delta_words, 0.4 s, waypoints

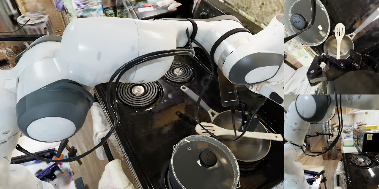R 311 564 379, 2 100 -1, 15 0 99, 88. Camera 790, 0 76 65, 100 0 0

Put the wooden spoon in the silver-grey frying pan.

done
